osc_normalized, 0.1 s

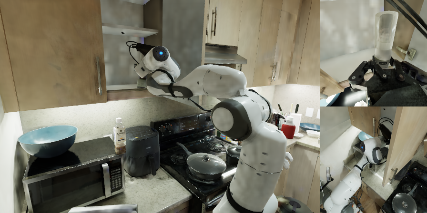R 699 38 763, 95 -20 -23, -23 -96 -14, 53. Camera -261 488 780, 84 -50 -22, -51 -86 0

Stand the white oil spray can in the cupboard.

[0.114, -0.016, -0.016, -0.025, -0.004, 0.011, 0.68]
